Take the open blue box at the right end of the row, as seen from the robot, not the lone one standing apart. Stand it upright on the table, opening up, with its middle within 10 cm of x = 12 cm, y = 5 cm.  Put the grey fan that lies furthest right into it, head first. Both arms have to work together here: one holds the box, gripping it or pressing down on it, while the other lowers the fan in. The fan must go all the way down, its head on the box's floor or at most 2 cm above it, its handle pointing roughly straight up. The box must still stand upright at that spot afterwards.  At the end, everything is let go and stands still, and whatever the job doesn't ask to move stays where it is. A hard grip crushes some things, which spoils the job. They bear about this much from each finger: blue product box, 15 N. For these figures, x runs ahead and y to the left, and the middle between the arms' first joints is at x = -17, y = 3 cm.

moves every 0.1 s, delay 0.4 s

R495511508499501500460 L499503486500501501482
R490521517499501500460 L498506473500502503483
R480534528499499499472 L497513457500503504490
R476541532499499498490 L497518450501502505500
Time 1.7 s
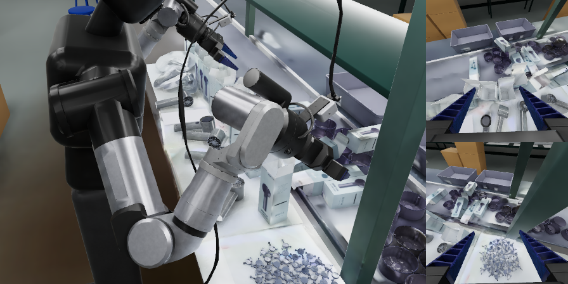C533 R563621420570558541551499414104e477623368 L521624572580560499498500400103e420624574

R470545534500498499500 L497526447501502505500e506501499
R469544532501496498500 L499530450500501504500e505502498
R467544529501494497500 L498537455500500503500
R464545527502493497500 L499540457500499502500
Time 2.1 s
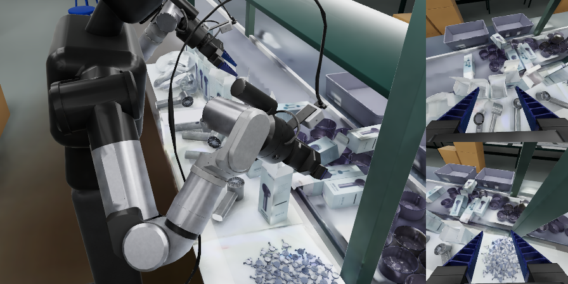C533 R559631427572557539550496413064e471628371 L520628560577564498498500400086e422625573

R462544524504492496500 L500544460500497502500
R460544521504491496500 L500547462500495501500e500522475
R459546516504490497500 L500550465499493500500e493524470
R458546515505488497500 L500552467499492499500
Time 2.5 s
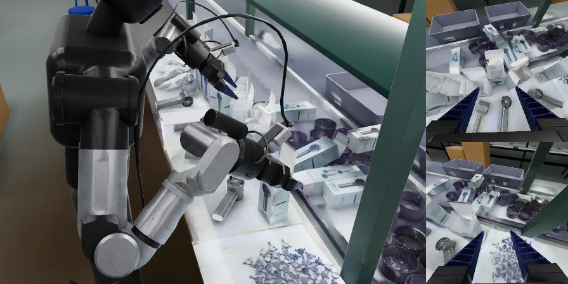C533 R547648439572553544555494417063e451637376 L520641542574567500499500400086e425628569

R456547511505486498500e490466463 L501548471500489496500
R454546509505485499500 L502545474501486493500
R453545506504483500500 L501531478502486492500
R453545505503482501500 L499519481503487491500
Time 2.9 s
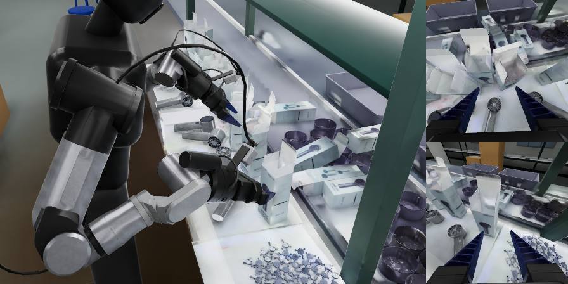C533 R532664449569544558567494426063e430633374 L521659529575565507509501400086e423638557

R461539502502484501500 L500504487503489491500
R466533501501486502500 L498499490502492493500
R476522501500489501500 L500494495502494495500e508501494
R485514500499493501500 L499496495502496497500e511500501
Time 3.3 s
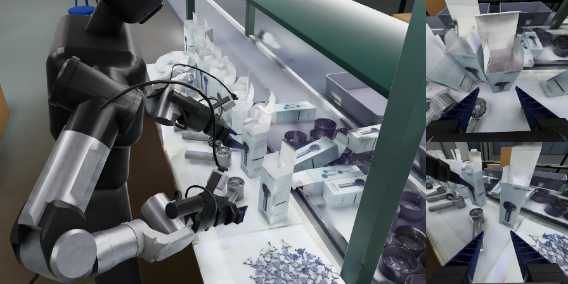C533 R514681453555536576582497442063e437619358 L523672520580555525530500405086e418646541

R494506500499497500500 L501496498
R499502499
hold
hold
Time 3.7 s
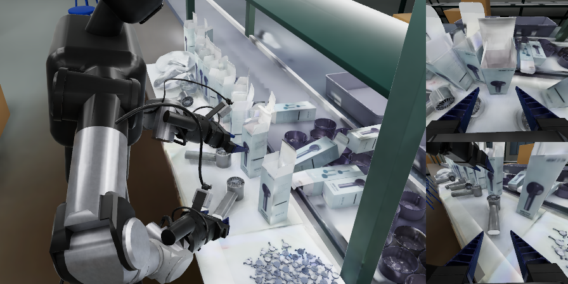C533 R502692454540535585590500457063e456613354 L523671517581546536541500409086e418648533

L508503504501500498500
L515506507502501497500
L519508510502500496500
L520509511502500495500
L515507509502500497500e513496512
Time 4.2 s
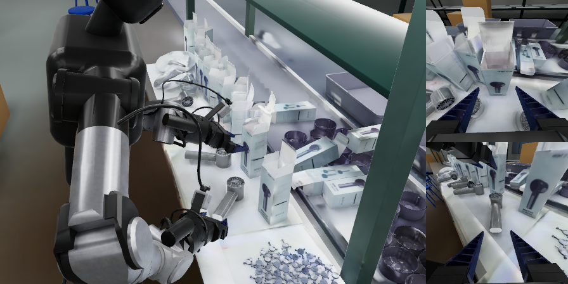C533 R501693454539536585591500458063e457613354 L523671517581545537542500409086e420648533

L509505507502500498500e513496511
L505501501
hold
hold
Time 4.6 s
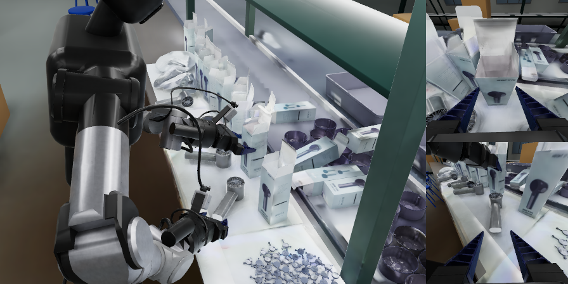C533 R501693454539536585591500459063e458613354 L530674520584539538541499409086e422648535

hold
R502505507 L501499500500500500495
R504511515 L501499500500500500495
R505513520 L500500500500500500492
